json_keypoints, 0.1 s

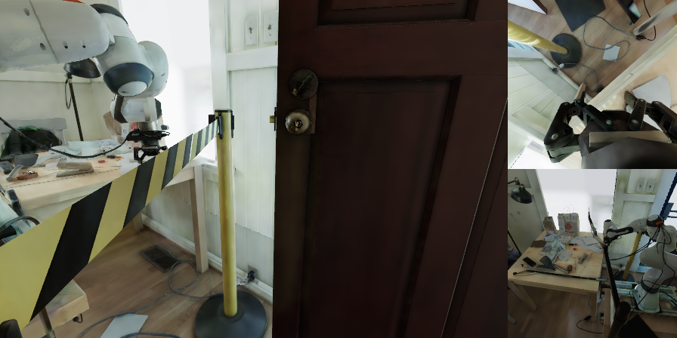R 592 312 9, 0 -2 -100, -68 73 -1, 88. Camera -12 -705 325, 77 57 -28, 59 -81 -1
{"arm": {"points": [592.0, 315.0, 129.4, 628.3, 272.9, 10.2, 555.3, 352.0, 8.7]}}

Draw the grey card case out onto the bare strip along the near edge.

{"arm": {"points": [592.7, 318.5, 121.9, 629.7, 278.0, 2.4, 556.6, 357.0, 1.5]}}
